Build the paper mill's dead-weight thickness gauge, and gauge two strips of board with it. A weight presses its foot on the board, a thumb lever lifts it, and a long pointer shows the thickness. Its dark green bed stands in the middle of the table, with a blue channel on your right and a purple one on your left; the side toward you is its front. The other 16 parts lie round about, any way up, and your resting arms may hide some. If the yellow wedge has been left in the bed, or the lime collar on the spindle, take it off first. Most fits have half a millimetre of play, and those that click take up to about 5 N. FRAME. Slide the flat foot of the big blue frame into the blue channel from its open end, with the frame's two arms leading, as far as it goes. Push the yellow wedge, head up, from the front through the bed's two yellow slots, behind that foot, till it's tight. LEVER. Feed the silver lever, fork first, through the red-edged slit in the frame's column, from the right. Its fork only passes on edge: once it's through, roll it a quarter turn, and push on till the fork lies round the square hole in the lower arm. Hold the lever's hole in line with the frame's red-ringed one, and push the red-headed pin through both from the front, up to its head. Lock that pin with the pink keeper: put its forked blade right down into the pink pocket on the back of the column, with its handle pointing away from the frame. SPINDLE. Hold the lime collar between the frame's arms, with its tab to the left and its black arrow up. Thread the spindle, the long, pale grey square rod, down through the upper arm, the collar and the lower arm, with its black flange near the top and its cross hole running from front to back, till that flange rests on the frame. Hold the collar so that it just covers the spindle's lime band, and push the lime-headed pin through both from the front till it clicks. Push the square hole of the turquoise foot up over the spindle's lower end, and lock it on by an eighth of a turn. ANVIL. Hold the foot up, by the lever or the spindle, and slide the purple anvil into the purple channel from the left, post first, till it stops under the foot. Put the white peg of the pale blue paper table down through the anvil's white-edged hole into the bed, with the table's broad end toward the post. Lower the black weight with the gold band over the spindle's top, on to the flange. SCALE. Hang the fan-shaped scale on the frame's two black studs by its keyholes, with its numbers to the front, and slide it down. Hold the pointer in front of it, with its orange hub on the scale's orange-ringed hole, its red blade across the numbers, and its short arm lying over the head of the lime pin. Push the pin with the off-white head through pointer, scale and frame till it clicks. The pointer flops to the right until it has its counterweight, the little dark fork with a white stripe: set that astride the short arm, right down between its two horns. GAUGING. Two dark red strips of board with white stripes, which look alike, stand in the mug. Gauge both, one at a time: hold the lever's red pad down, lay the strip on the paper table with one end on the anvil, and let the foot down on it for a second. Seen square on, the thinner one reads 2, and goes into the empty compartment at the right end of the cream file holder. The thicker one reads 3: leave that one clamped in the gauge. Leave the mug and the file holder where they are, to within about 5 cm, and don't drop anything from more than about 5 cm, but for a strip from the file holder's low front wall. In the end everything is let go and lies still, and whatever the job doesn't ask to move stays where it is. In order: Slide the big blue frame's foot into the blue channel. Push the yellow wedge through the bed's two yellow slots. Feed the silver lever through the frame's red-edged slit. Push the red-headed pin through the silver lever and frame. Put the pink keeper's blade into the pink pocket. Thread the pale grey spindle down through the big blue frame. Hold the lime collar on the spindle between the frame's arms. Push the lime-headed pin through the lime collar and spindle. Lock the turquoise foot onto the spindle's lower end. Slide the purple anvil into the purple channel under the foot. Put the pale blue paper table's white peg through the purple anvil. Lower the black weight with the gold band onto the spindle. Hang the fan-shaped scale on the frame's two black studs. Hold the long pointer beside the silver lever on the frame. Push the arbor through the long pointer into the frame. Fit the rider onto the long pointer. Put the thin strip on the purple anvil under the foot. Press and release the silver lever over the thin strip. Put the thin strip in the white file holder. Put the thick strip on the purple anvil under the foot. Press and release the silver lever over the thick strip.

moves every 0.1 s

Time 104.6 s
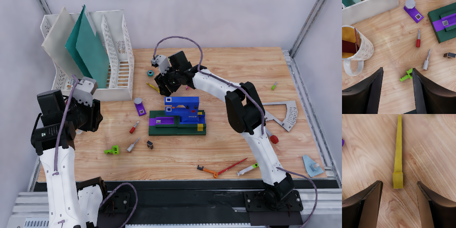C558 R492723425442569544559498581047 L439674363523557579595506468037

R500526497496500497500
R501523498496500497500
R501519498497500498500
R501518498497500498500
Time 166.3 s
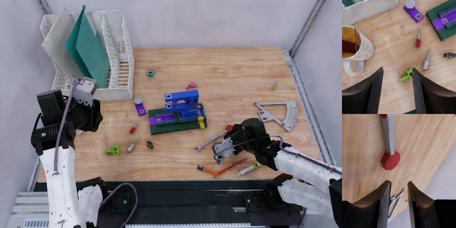C558 R563718371464567565466425557022 L439674363523557579595506468037

R501496496489512507500
R500495498487517511500
R500496499484523514500
R501499496481526515500
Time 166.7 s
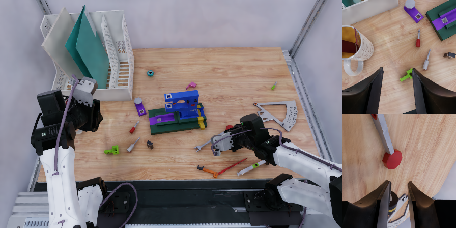C558 R564718371467570563483430569022 L439674363523557579595506468037

R501500495477533517500
R501499495475538520500
R502498495473543521540
R502498495473547521540
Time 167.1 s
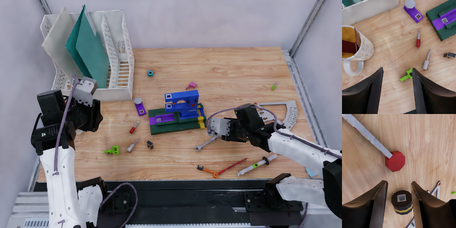C558 R564718372474578557520446582046 L439674363523557579595506468037

R503498494472549520533
R501498493473549520506
R502498492474550519500
R501497491474551518500
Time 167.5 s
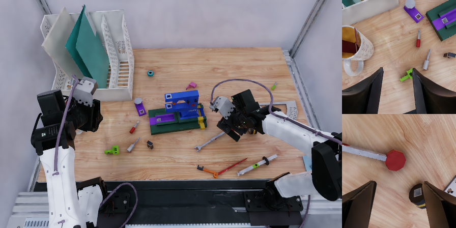C558 R565718373485586548565472571065 L439674363523557579595506468037

R500497492475552517500
R499496492475552516500
R499495492476553515500
R499495491477553514500
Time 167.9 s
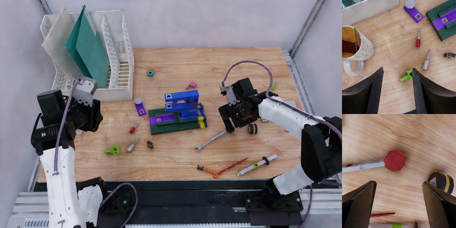C558 R565719373493593536594494534065 L439674363523557579595506468037

R498494492478554512500
R498494491478554511500
R498493492478555510500
R499493493478555509500
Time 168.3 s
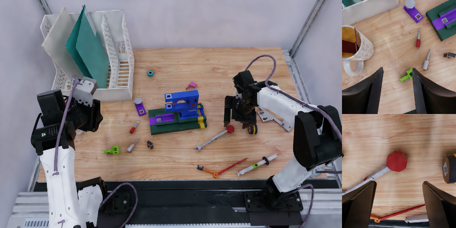C558 R564719373498598522598506483065 L439674363523557579595506468037

R500493493479555507500
R500493493479555505500
R500493492481551503500
R500492492482547502500
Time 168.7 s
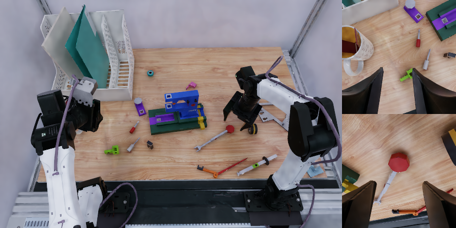C558 R563718374500600508578505437065 L439674363523557579595506468037

R501493492485538501500
R501492493487531501500
R501496494489522501500
R500499494491515501500
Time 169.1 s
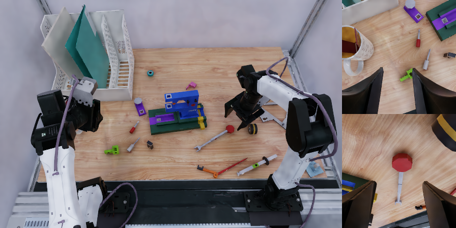C558 R562718376500600501556501417065 L439674363523557579595506468037

R500504491492508500500
R500507489493503500500
R500505488494501500500
R501503488494500500500
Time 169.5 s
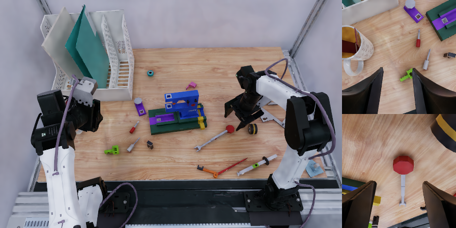C558 R561720376500600500552500414065 L439674363523557579595506468037

R502502487493500500500
R502502487493500500500
R502501487493500500500
R501500487494499500500
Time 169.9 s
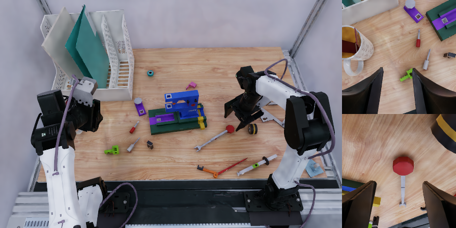C558 R561720376500600499552499414065 L439674363523557579595506468037

R501500488494499500500
R501500489495499500500
R501500491496499500500
R501499494
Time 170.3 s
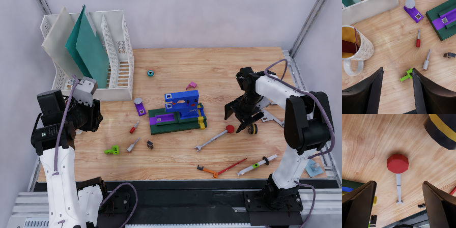C558 R561720373500600495552496414065 L439674363523557579595506468037

R501499497
hold
hold
hold
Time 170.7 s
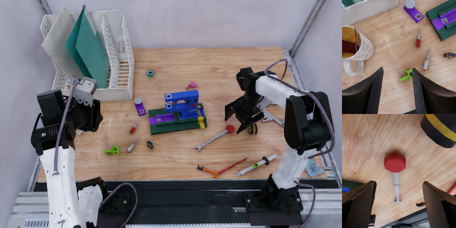C558 R562720373500600494552495415066 L439674363523557579595506468037

hold
R500505506503500499500
R499510510505500498500
R499516510505500498500
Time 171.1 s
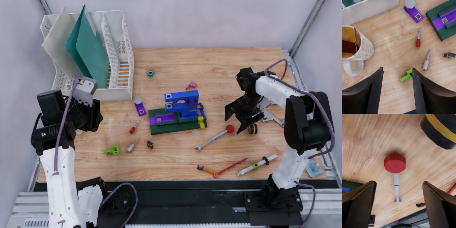C558 R562721373500600494552495415066 L439674363523557579595506468037

R499519509505500498500
R500518508504500498500
R500515507503500498500
R500513507503500498500
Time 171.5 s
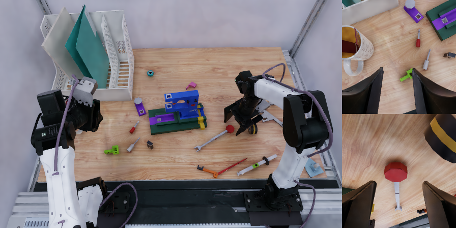C558 R562725373500600495552496415066 L439674363523557579595506468037

R500513506503500498500
R501511505502500498500
R501511503
R501511503
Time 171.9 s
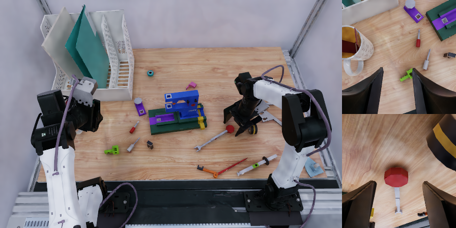C558 R562727373500600495552496415066 L439674363523557579595506468037

R501509503
R501507503
R500505505
R500504505
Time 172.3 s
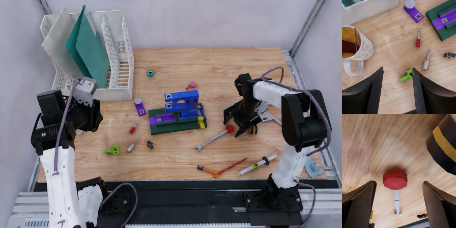C558 R562728373500600495552496415066 L439674363523557579595506468037

R501504504
R501504504
R501504503
R500503502
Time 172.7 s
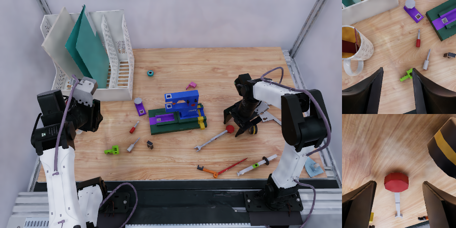C558 R562729374501600497552496415066 L439674363523557579595506468037

R499502501
hold
hold
hold
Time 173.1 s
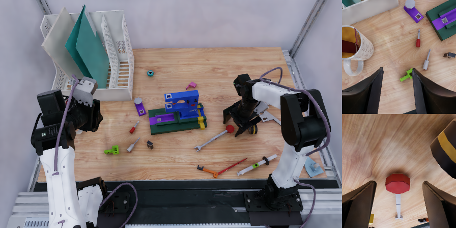C558 R562729374502600497553497415066 L439674363523557579595506468037

hold
hold
R500500499499501500460
R500500499499501500460
R500500499499500500460
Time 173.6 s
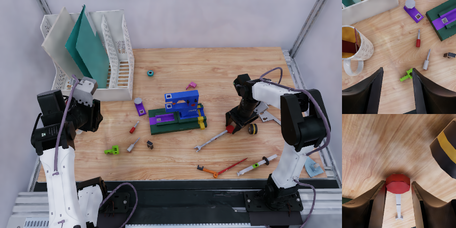C558 R562729374502600497552497415034 L439674363523557579595506468037

R500499499499500500467
R500499500499500500467
R500500500499500500467
hold
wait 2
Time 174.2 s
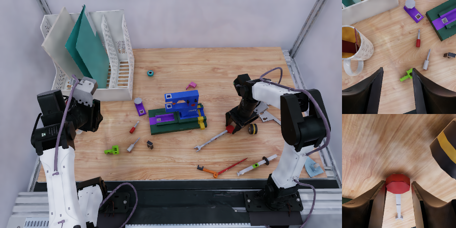C558 R562729374502600497552496415034 L439674363523557579595506468037

hold
hold
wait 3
L501505504501499500500
L503511509503499500500
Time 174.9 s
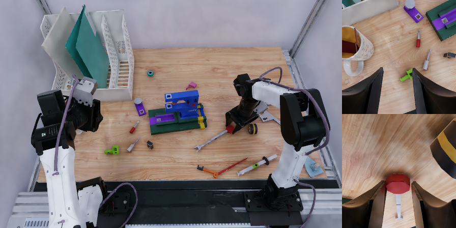C558 R562729374502600496552496415034 L439675363523557579594507468037

L508525513503499500509
L511535514503498500509
L509530514503497500508
L508529515504497499500
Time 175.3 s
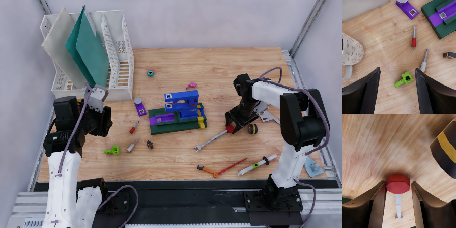C558 R562729374502600496552496415034 L444686365526558577593506464046

L507528517505496499500
L510533516505497498500
L514536515504499498500
L514534515505499498500
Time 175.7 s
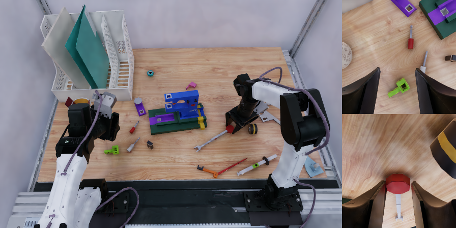C558 R562729374502600496552496415034 L449699367527558577593505463046

L513532516505498498500
L513533514504498498500
L512533513503498498500
L509527511503498498500
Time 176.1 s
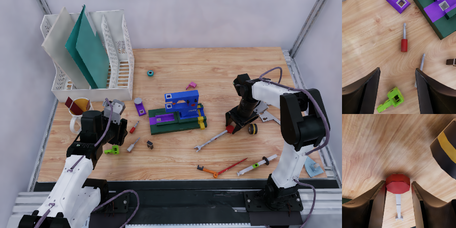C558 R562729374502600496552496415034 L454711368530558576592504461046

L507523509503498499500
L506517509503498499500
L505513508503499499500
L504512507
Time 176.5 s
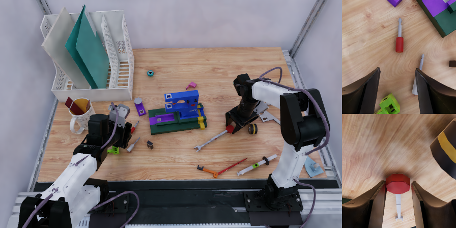C558 R562729374502600496552496415034 L456718369531559575591503460046

L503511506
L502507505
L502506506501498499500
L502505508
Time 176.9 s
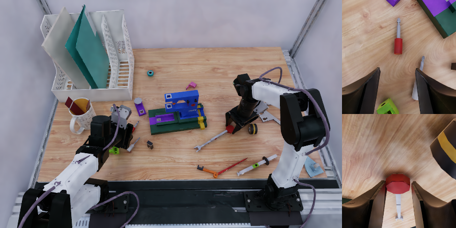C558 R562729374502600496552496415034 L457721369531559575591503460046

L502506508
L502506506
L502505506500498499500
L501506504
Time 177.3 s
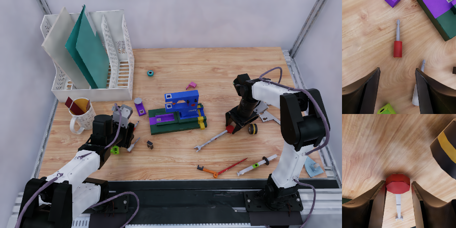C558 R562729374502600496552496415034 L457723371531560574591503459046

L500506502
L500503502
hold
hold
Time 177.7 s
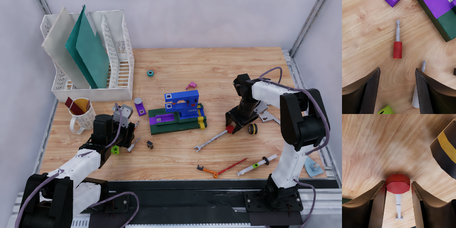C558 R562729374502600496552496415034 L458723371531560574591503460046

L499502500
L499503500
L499503500
L500502500
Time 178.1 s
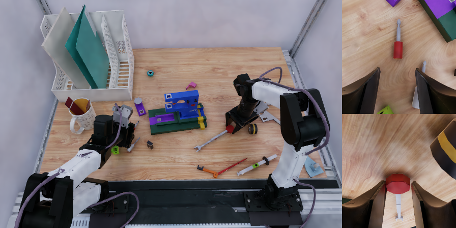C558 R562729374502600496552496415034 L457724371530560574592502461046

hold
hold
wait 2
L502499504501502500500
L504499509502503500500
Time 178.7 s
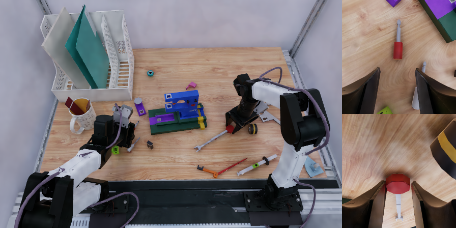C558 R562729374502600496552496415034 L458724371530560574592502461046

L506500512502503500500
L507499515503503500500
L508496517504503499500
L508494519505503499500
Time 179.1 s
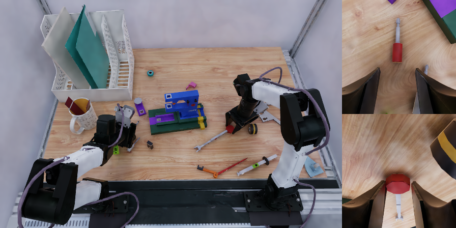C558 R562729374502600496552496415034 L458728373530562573592501460046

L508494520505503499500
L508493519506503499500
L508491518506503499500
L507493514504503499500
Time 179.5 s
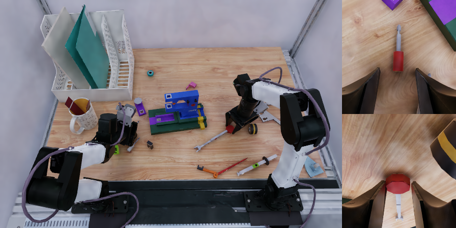C558 R562729374502600496552496415034 L459729376531560574592502460046

L506496511503502500500
L505498509501502500500
L505501506
L503501504
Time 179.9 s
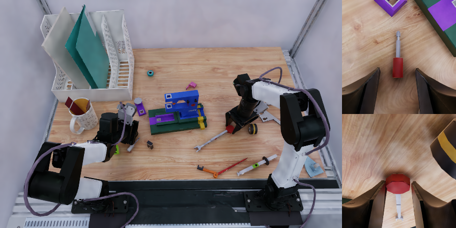C558 R562729374502600496552496415034 L460729378532558575591502459046

L502500503
hold
hold
hold
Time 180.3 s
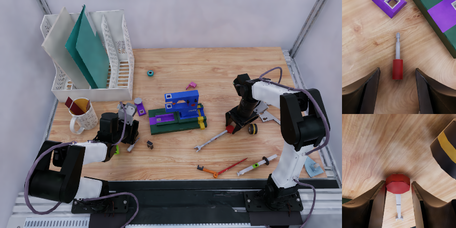C558 R562729374502600496552496415034 L460729378532558575591502459046

L501501501498501501460
L501501500498501501460
L500501500498501501465
L500501499499501501488
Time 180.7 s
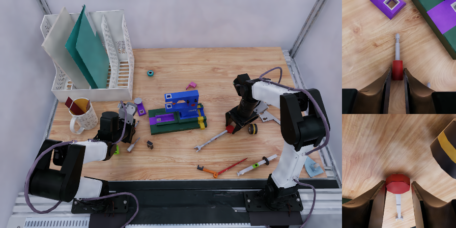C558 R562729374502600496552496415034 L461729378532559574591502459014

L500501499499501501488
L500501499499501501488
hold
L499501499
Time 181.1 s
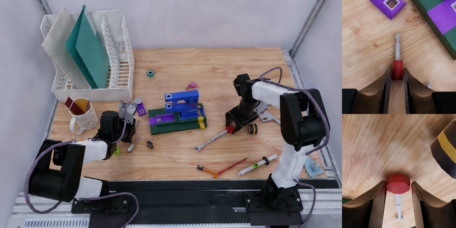C558 R562729374502600496552496415034 L461729378532559574591502458014

L500501499
hold
L500501498
L500501498
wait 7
R501491496499500500490 L499501496498500500490
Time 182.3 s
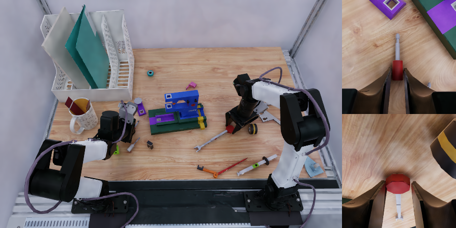C558 R562729374502600496552496415034 L461729378532559574591503458014

R502482493497500499490 L498501493496500501490
R501472495498500500490 L498494493495500501490
R500464500500499500490 L498489493495500501490
R503465506507500502490 L498481496497499501490
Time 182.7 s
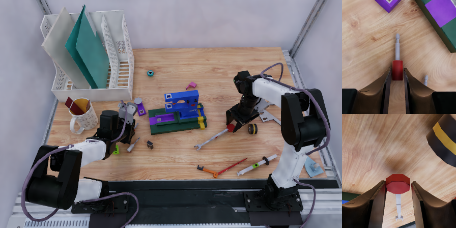C558 R562725374502600495552494415034 L460729375532564570591501458014

R507468510511501503490 L499474500
R511471512517503505490 L500470502501496499490
R514473515521504507490 L501469503501493499490
R516476515525505508490 L504467498499488499490
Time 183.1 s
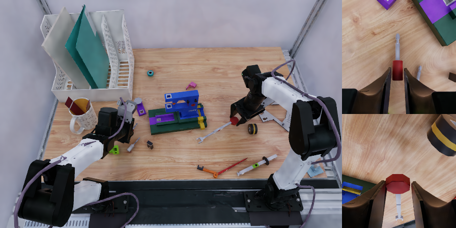C558 R565717377498600509549508413034 L460723372531567568591500459014

R515476518529505509490 L507466493496483498490
R513475521531505509490 L516458491496478497490
R511474524533504509490 L522452491497473497490
R509473526534504509490 L532451492498471496490
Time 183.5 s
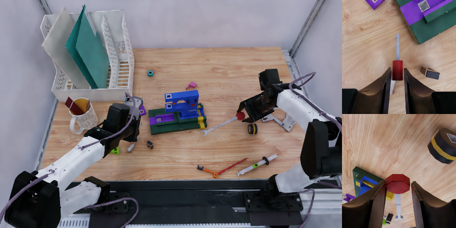C558 R570712380492594532541533415034 L469712367525571566594497467014

R509473527535504509490 L535453495500469495490
R508471528536504509490 L542459498502467494490
R507468529537504508490 L547464501504466493490
R507466530538504508490 L555469506508467491490
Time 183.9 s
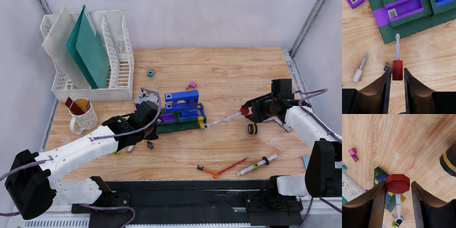C558 R573708384487582556533557425034 L486701363515573567599495484014

R506464530539504508490 L561471511512467489490
R506463529538504508490 L563477518516469487490
R505462527538504507490 L566482522519472486490
R503460525537503506490 L562489526520476485490
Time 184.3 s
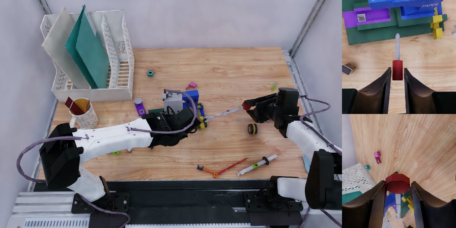C558 R575706389485565575526576440034 L507699364505567574600491502014

R503459523537503505490 L559492528521480484490
R503459521536503505490 L549494530520484484490
R503458520535503505490 L542494530519487485490
R502460518533502504490 L529493528515489487490
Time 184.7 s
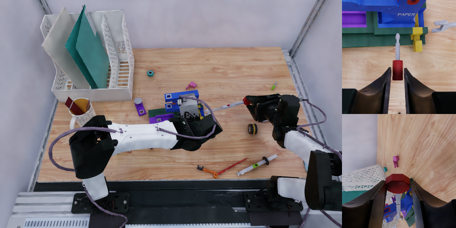C558 R575703393485546588520588458034 L519704369500559580598486510014

R502464516531502504490 L521493525513491490490
R502468512529502503490 L514489520511493491490
R501469510527502503490 L510486518510493492490
R501469508525501502490 L509484516509494492490
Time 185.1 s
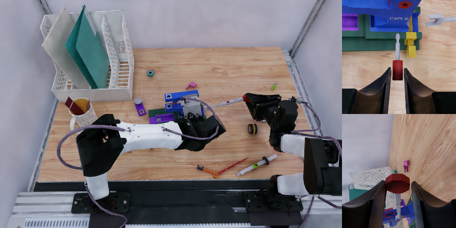C558 R575702396485532594517594471034 L522705371500557582598483511014

R501468507524501502490 L507485514509494493490
R501470506522502501490 L507486514508494493490
R500473504520502501490 L507486513508494493490
R500474502518502501490 L506487512507495494490
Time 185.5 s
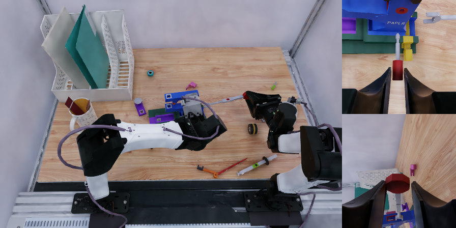C558 R575701398485522596516597480034 L523703373500554584597480513014

R500475501517502502490 L505490508506496496490
R499477501516501502490 L502494505504498498490
R498478501515501501490 L500498502
R497479500514502501490
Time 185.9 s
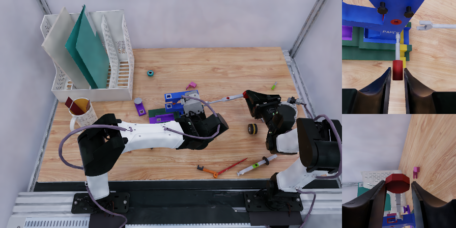C558 R575701399485517597515598485034 L524701375499550587596476515014

R497478499514502501490 L499502499
R495480499513502501490 L499503498
R494483498512503501490 L498503498
R490484497510502501490 L498503499
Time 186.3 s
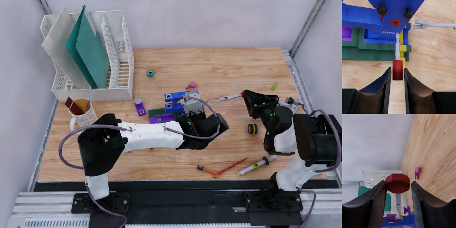C558 R573702400485514598515598488034 L524700375499549587596475515014

R487483495509501502490 L498503499
R491481496509501502490 L498503498
R497481497509502502490 L499503498
R501481497509503502490 L499503498
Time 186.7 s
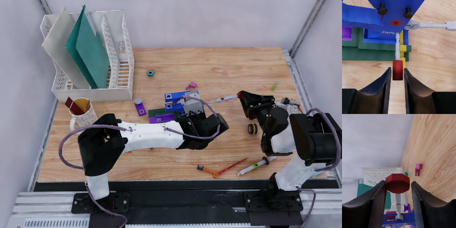C558 R570702399484514598515598488034 L524700375499549587596475515014

R502481497509503502490 L498503498
R501482497509502502490 L498503499
R500482497509502502490 L499503498
R500482497509501501490 L499503498
